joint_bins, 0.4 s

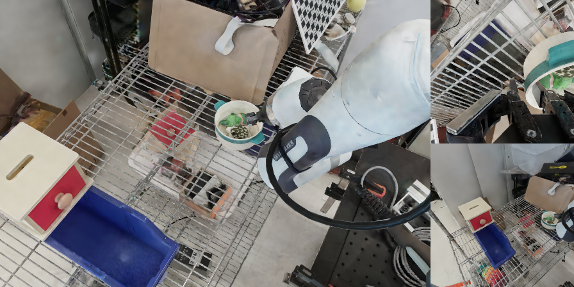R joints 17 47 -20 -125 34 195 12, 608 -160 55, 40 -35 -84, 65 76 0, 28. Camera 393 402 847, 29 -45 -84, -84 -54 0

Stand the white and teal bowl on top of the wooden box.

123 134 131 134 127 129 128 81
